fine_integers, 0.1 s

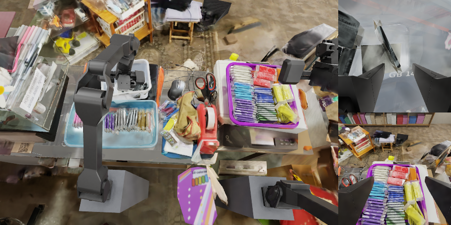R 356 -299 359, 76 1 -65, 1 -100 0, 86. L 432 302 80, -10 33 -94, -17 92 34, 46. Camera 15 80 790, 38 0 -92, 4 -100 2
35641,-29911,35874,-28489,-187,-13035,8600,43212,30196,8007,2798,-30106,-5298,4615

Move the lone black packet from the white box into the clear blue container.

35641,-29913,35877,-28489,-185,-13037,8600,43187,29980,7914,2665,-29991,-5053,4632
